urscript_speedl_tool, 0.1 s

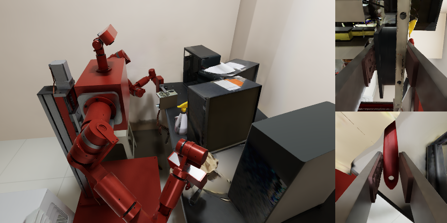R 102 736 498, 18 97 19, 73 -1 -68, 18. L -18 675 1223, 36 0 -93, 2 -100 1, 26. Camera 776, 0 56 83, 100 0 0

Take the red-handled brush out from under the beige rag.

speedl(in_tool([0.000, 0.000, 0.000, 0.00, 0.00, 0.00]), a=5) # right
rq_move(255) # right
speedl(in_tool([0.002, 0.016, 0.002, 0.00, 0.00, 0.00]), a=5) # left
rq_move(255) # left
